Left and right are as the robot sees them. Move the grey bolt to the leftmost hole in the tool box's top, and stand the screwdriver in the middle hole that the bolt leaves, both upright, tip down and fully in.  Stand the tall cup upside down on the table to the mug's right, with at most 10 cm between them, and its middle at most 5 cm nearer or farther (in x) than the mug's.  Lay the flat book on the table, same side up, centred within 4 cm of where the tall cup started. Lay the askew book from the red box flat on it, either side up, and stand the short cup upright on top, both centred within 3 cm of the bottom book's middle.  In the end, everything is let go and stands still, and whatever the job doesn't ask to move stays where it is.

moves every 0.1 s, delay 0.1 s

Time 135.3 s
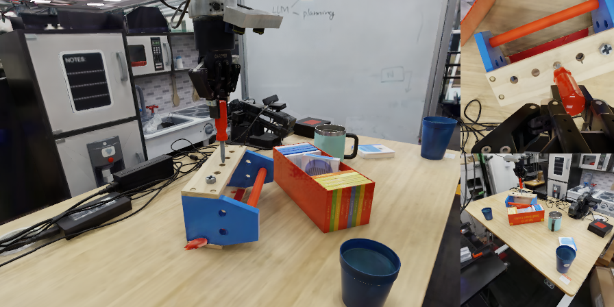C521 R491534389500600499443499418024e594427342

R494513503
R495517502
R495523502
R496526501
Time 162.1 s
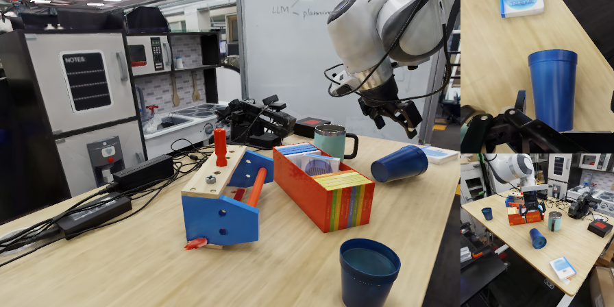C521 R602560420556581517532498405088e616416349

R502524511504499493500
R501512513504500495500
R499504513505501497500
R499499513505501497500
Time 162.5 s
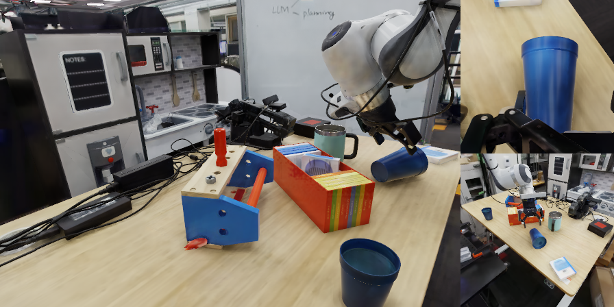C521 R603568418559579518534496406088e612421353

R500497512505501497500
R500497511505501497500
R501497510504501497500
R501498508503501497500
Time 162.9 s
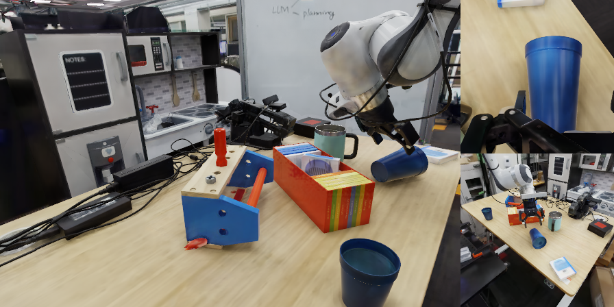C521 R602568420559578519534497406088e612422353

R501499505502500498500
R501500503
hold
hold
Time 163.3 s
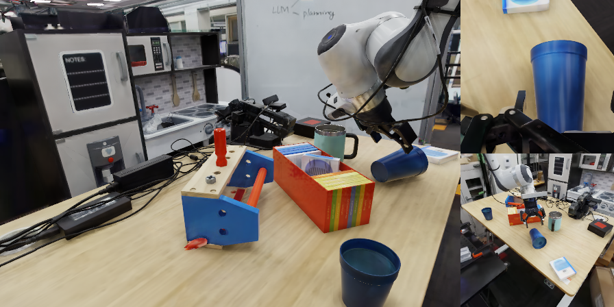C521 R602568422561577521534499406088e611423354

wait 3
R499501500
R499503500
R498509500
R497515501
R496524501
R496531501
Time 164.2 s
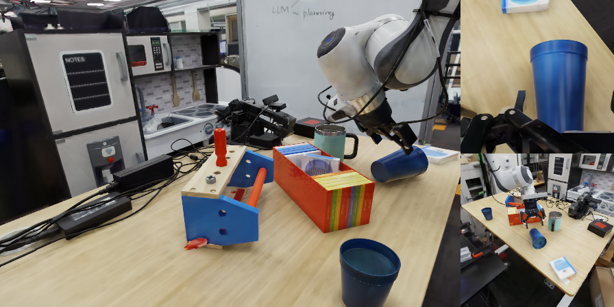C521 R603569422561576521534498406088e610424355

R496536501
R495538501
R496533501
R496526501
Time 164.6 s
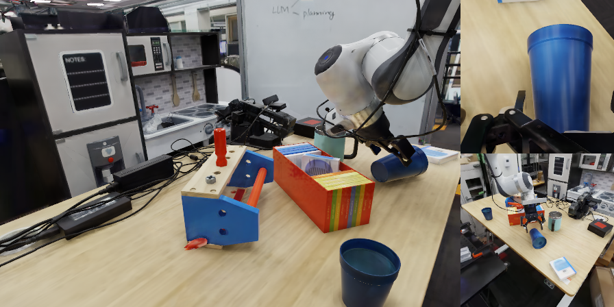C521 R603577421563575521534498406088e607429358

R495517501
R495510502
R495506502501500503500
R495504502501500503500
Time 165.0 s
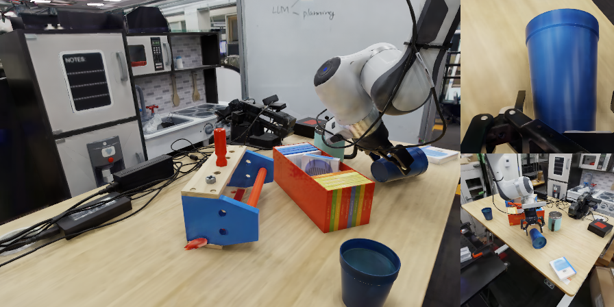C521 R603582421563575520533498406088e605432359

R496504501
R498503500
R499503499
hold
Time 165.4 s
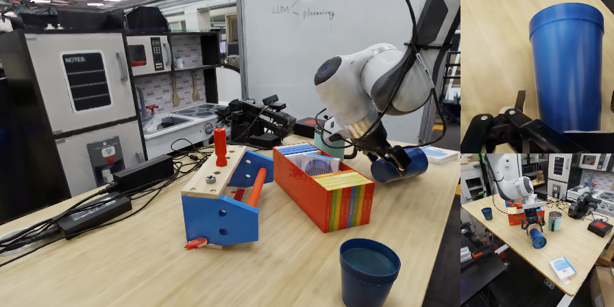C521 R602583421561576521534499406088e605433360

hold
hold
hold
hold
R500499500500500500460
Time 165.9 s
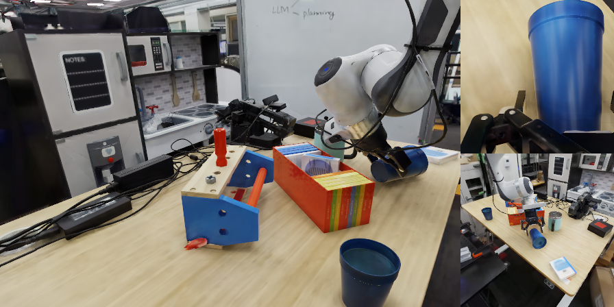C521 R602583421561576521534499406088e605433360

R500499500500500500460
R500499500500500500460
R500499500500500500460
R500499500500500500460
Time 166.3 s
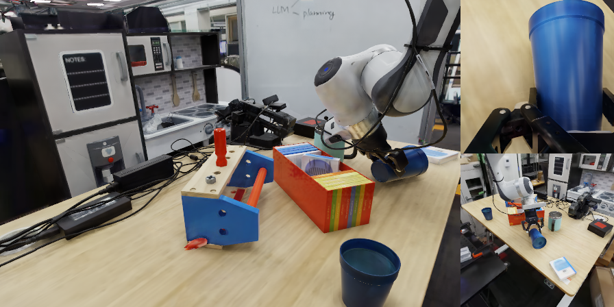C521 R602583421561576521534499406066e605433360

R501499500500500500460
R500494500499500502460
R500490500499500504490
R502477500497501509490
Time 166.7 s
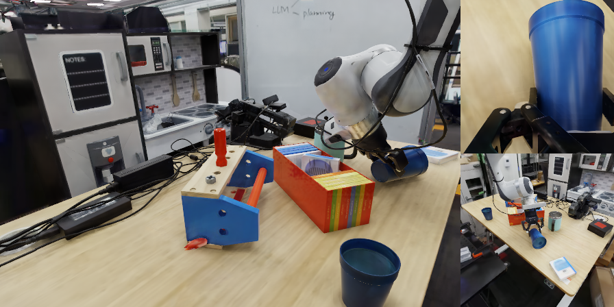C521 R602583421561577521534499406066e605432360

R505465499496502514490
R518459497494502520490
R530458495492503524490
R540462499490503530490
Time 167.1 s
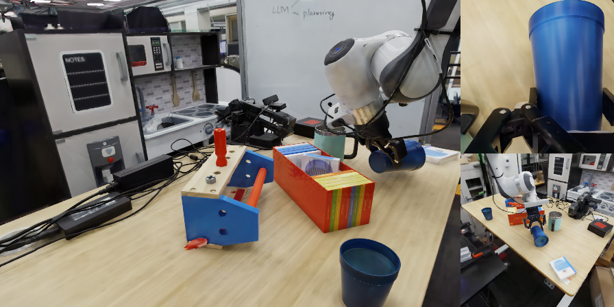C521 R602577425551584520532503405066e612426359

R545466504489503534490
R537472517489503538490
R528476529490503540490
R511482544491502540490
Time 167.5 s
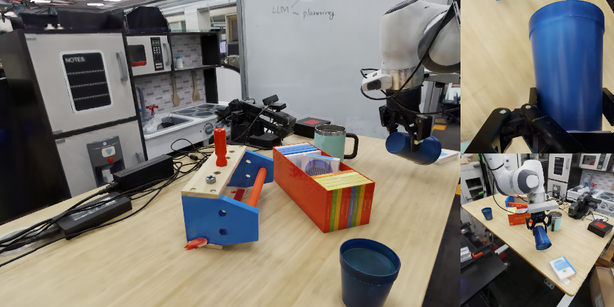C521 R614570429520598509525503403066e632417358

R498488555492502541490
R484493565493502541490
R475499571492502542490
R464501571491502544490
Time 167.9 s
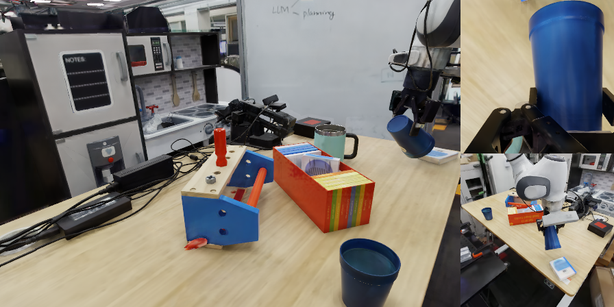C521 R617564444483599502518505402066e654421363

R456500572491502546490
R448497567492502546490
R443493563493502545490
R444494554494502540490
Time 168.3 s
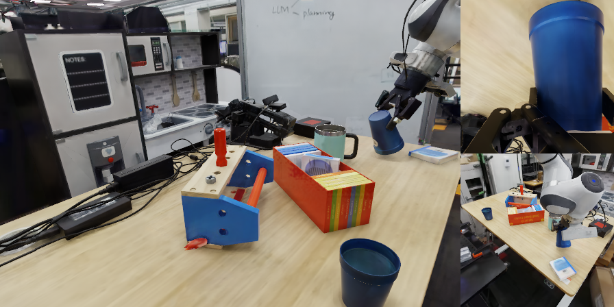C521 R609565461448585495512502401066e671438374

R446494547495502536490
R457500537497501529490
R467506529498501523490
R479507521500500516490
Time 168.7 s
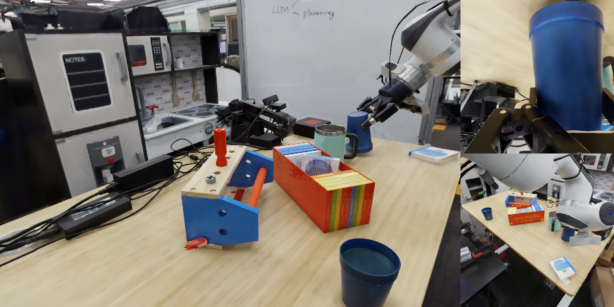C521 R596567471426566492509498400066e676458381

R486504516501499512490
R491498511502498508490
R500500500500500500490
hold
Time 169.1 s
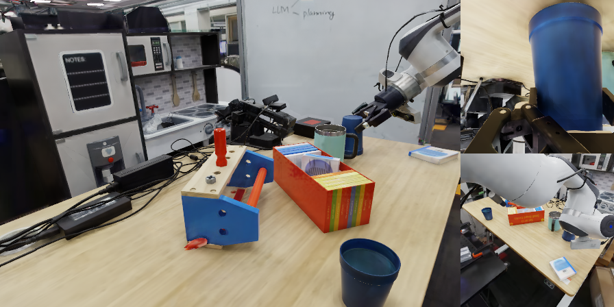C521 R593570474421561493507497400066e676466383

hold
hold
R501500499500500500514
R501500499500500500512
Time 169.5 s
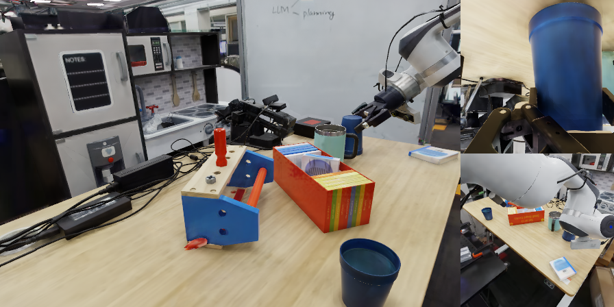C521 R593570474421561493507497400066e676467383

R501500499500500500512
R500499500500500500506
R504492502
R508488503
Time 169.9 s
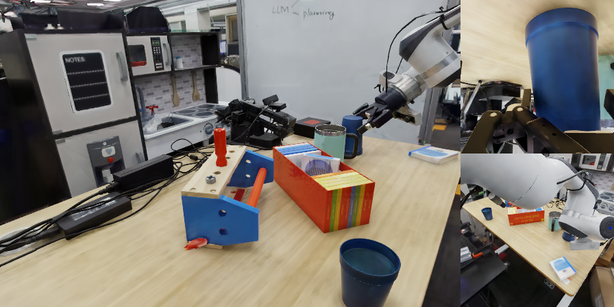C521 R594571474421561492507497400078e676466383

R518480504
R527472504
R525458498500500499500
R519447490499501497500
R500434475497503494500
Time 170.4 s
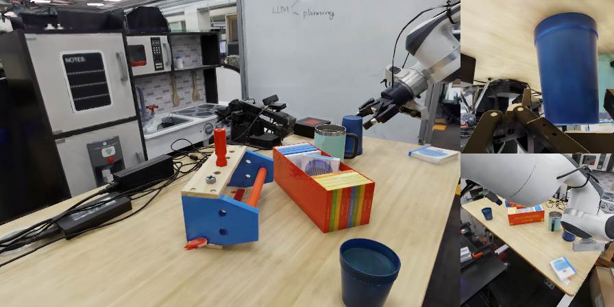C521 R600566476422562495505498400077e678462381

R486426462496504490500
R470432446495508484500
R462443434495511479500
R456463420494514474500
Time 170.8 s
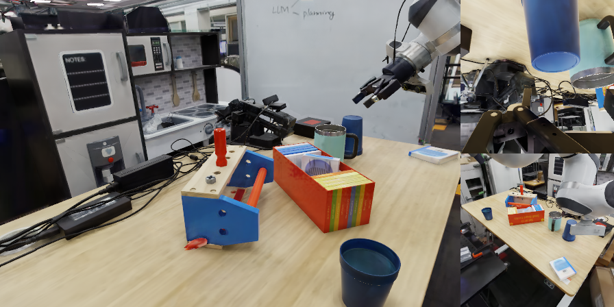C521 R594548470426567497499495400077e676445375

R455479413494516470500
R456490411494518468500
R458495412495519468500
R461498417496519468500
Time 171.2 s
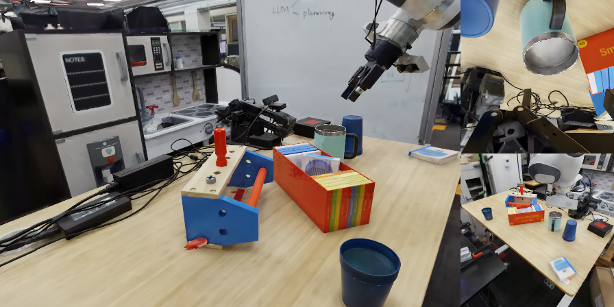C521 R576542448445584499484489402077e659422364

R462499421496519468500
R462503426497518470500
R461508430497518472500
R465515438497516476500
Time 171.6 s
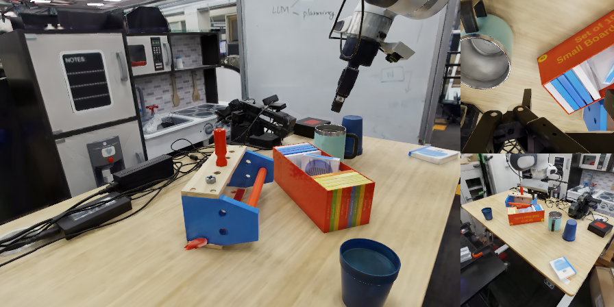C521 R560544424473596502464492407077e636411352

R471521445496515478500
R481525460496512482500
R486527473496510486500
R492526487497506490500
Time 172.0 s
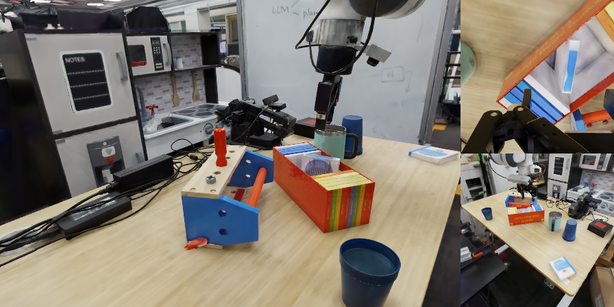C521 R550549406493600502451498413077e624411346

R497525496497504493500
R500518501498502495500
R501512502498501496500
R501506502498500497500
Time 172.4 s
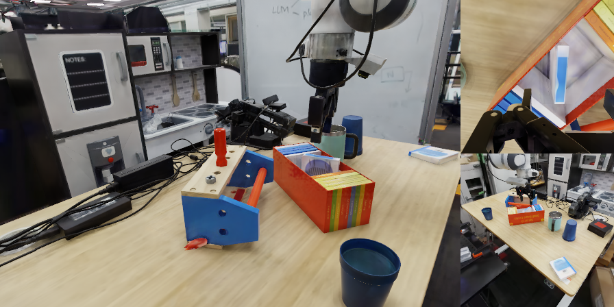C521 R548555404498600501447500415077e620414348

R500503500498500497500
R500503499498500497500
R500503499498500497500
R500503499
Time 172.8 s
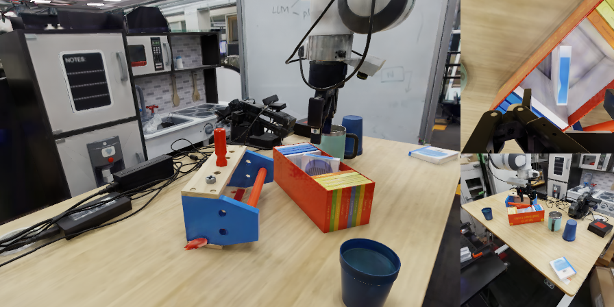C521 R548555404499600500447500415077e619414349

R499503499
R500502500
hold
hold
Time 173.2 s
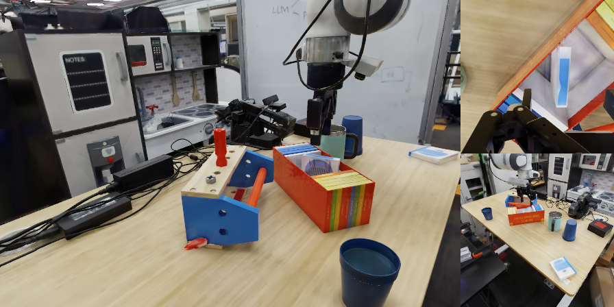C521 R548556404501600499447500415077e619415349

hold
hold
hold
R499502500500500500460
R499504500500500500460
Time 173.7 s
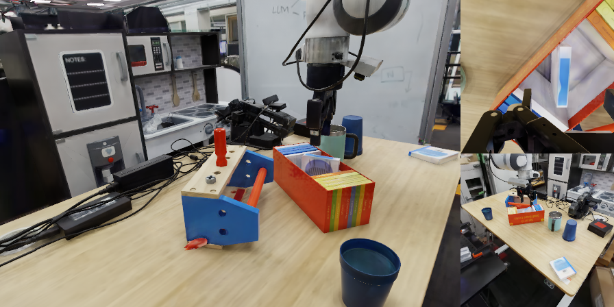C521 R548556404501600499447500415076e618415350

R497512501500500500462
R496519501500500500472
R496527501500500501482
R496534502501500501491
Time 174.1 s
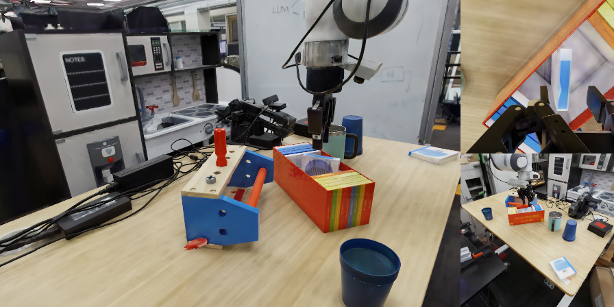C521 R548559404502600499447500415041e618416351

R496531502
R496527501
R495517502501500503500
R495508503501500503500
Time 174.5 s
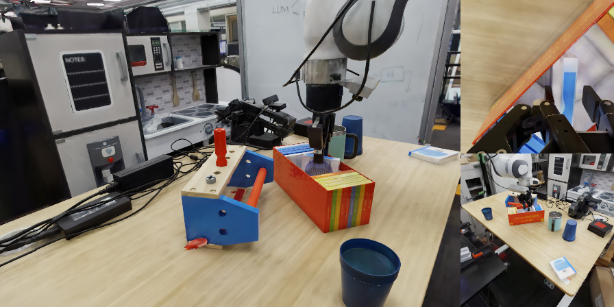C521 R549567403503600498447500415037e615420354

R495503504502500503500
R495500504502500503500
R496500503502500503500
R496501503
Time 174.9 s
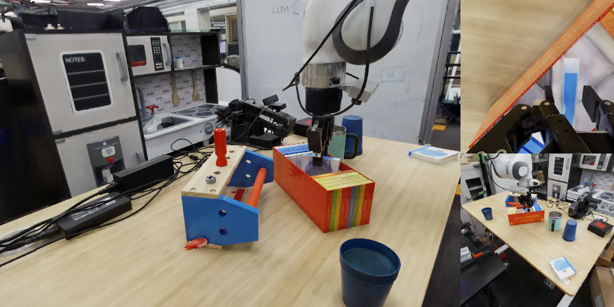C521 R548568404502600498447500415037e614421355

R498501501
hold
R501502498
R501501498
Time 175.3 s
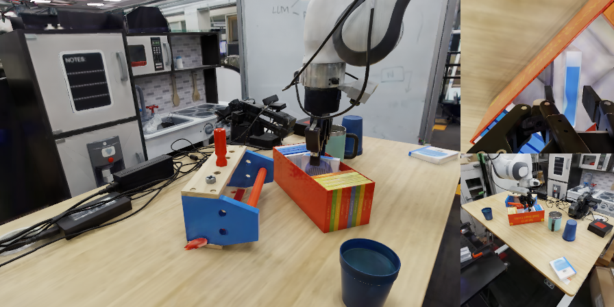C521 R547568405500600500447500415037e614422355

R502500498
hold
hold
hold
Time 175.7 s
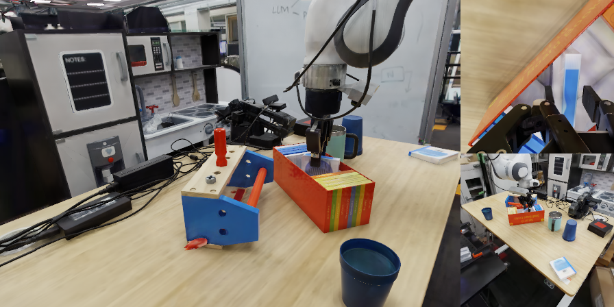C521 R547569404500600500447500415037e614422355

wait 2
R500498500500500500463
R500498500500500500463
R500498500500500500466
R500498500500500500476
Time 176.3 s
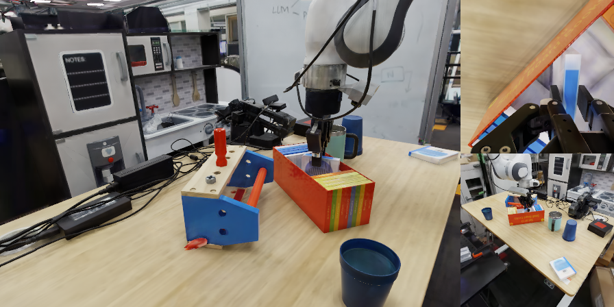C521 R548569404500600500447500415020e614422355

R500498500500500500484
R500498500500500500485
R500496499500500500485
R500493498
R500485497
R499478495
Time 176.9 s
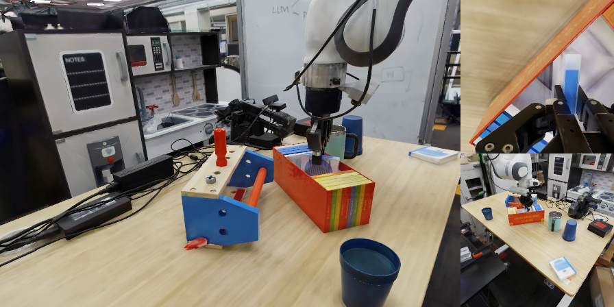C521 R547568404500600500447500415015e614421354

R499462494
R499449493
R500438493
R502432493497499498490
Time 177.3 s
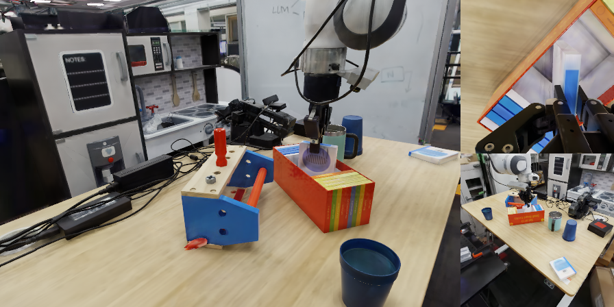C521 R545559405499600502446501416015e617417350

R506438494498498498490
R509446495498498498490
R521457502500500496490
R532465508502502493490
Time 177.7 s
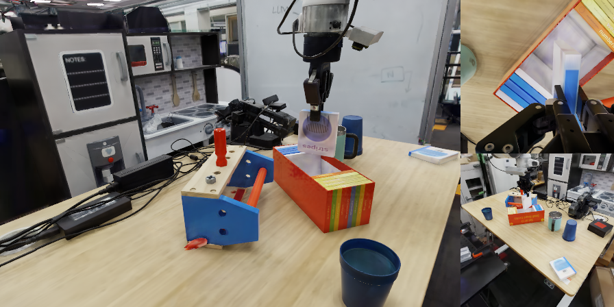C521 R545540405500600503446502416015e622409341

R551473519505504490490
R566478528509506486490
R578485535512508484490
R584490537513509483490
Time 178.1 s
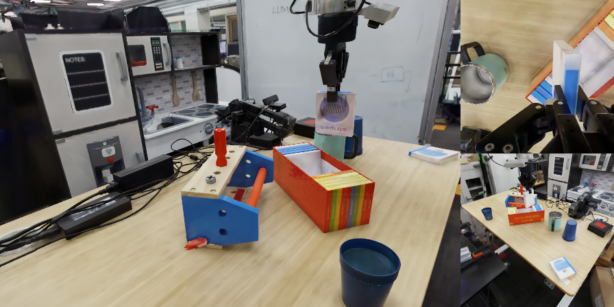C521 R558532412509599510443513419015e626405336

R585494537514510483490
R585496536514510483490
R584498537514510483490
R584498537514510484490
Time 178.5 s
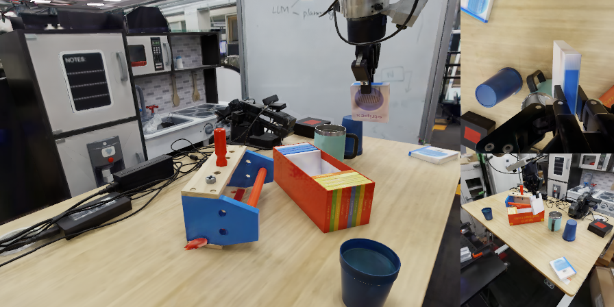C521 R583530424526594523440534428015e630403334

R583504539514511483490
R582509540515511483490
R578523539515511482490
R573536539515511482490
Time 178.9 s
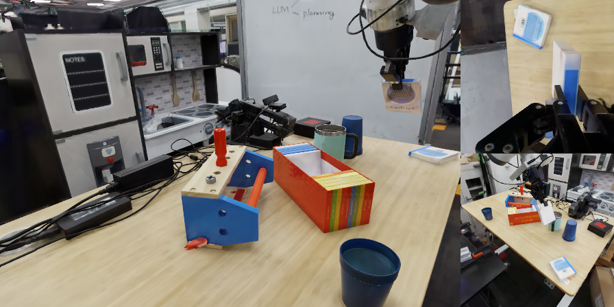C521 R608531435543584533440554440015e632404336

R566552537515511482490
R561562537515511482490
R554567538515510483490
R550568540515510483490
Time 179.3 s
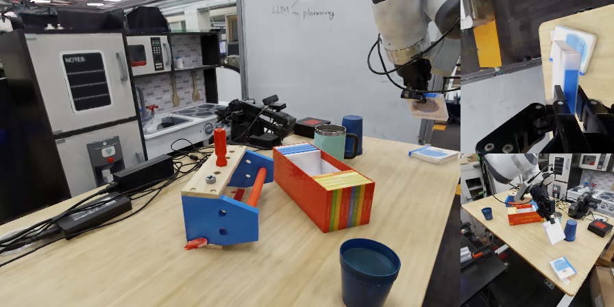C521 R630543443559571539445570456015e630410347

R541565538513508484490
R535560536512507485490
R525553530510505488490
R518546525509503490490
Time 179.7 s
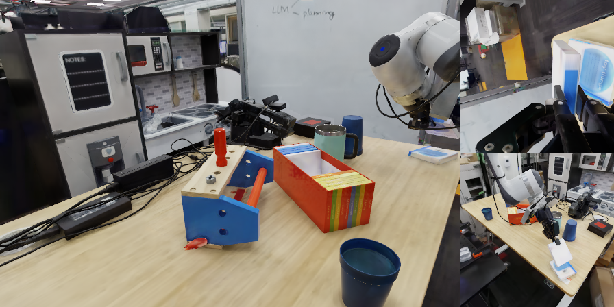C521 R643561449570558540451581469015e623424362

R510535519506501493490
R505526514504500494490
R502515511503500496490
R501507510503500496490
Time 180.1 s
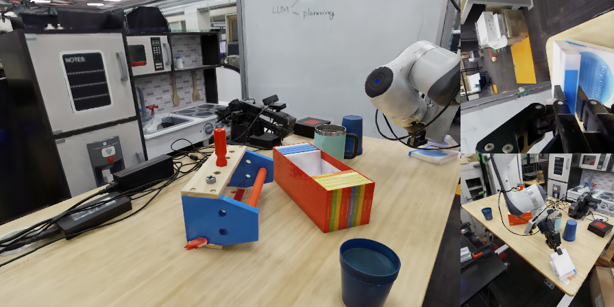C521 R647572452574554541454584473015e619434369

R501503509502500496490
R501502508502500496490
R502502507502500496490
R502503506501500497490
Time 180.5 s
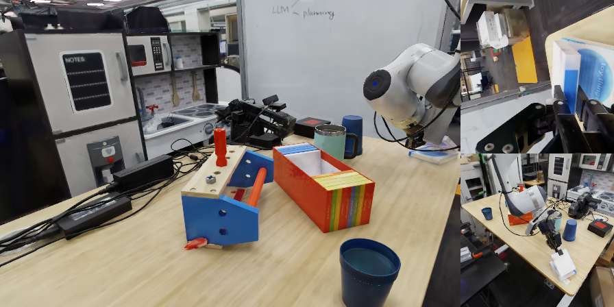C521 R646572453574553542454585474015e618435370

R501504505501500497490
R501504504
R500503502
hold
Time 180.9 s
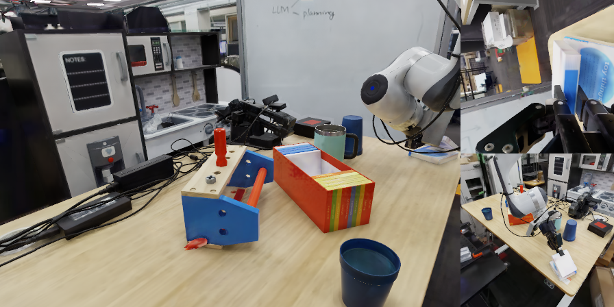C521 R647573454575550542456586475015e617437371

hold
R500498500
R500498499
R500498499
R500498499
R500498499
R500498499
R500498499
R500498499
R500498499500500501540
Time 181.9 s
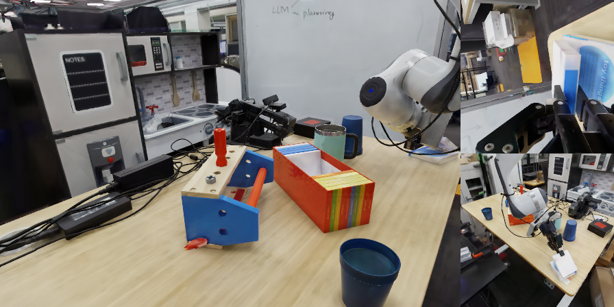C521 R647573454576550542457587475015e617438371

R501498498500500501540
R501499498500500501540
R501500497499500500540
R501501497499500500540
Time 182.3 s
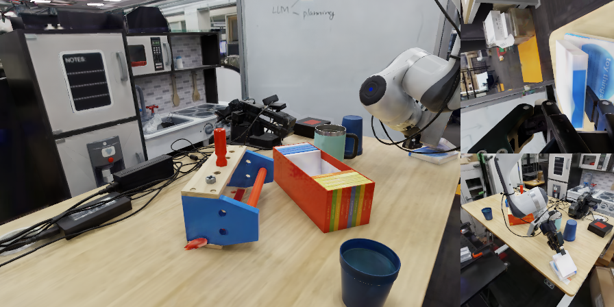C521 R647572455576550543457587475038e617437371

R501502497499500500540
R498502497499500500537
R495503496500500500527
R491504495500500501518
